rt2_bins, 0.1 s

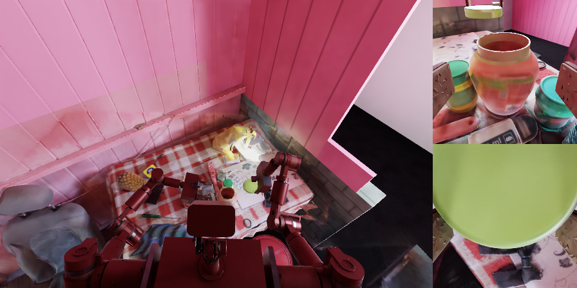R 484 -223 161, 2 21 -98, 100 -3 1, 72. L 456 41 142, -8 -97 -23, -100 8 0, 73. Camera -80 -17 1224, 63 2 -78, 3 -100 0

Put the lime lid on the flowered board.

0 131 124 112 126 128 129 30 128 128 128 128 128 128 0
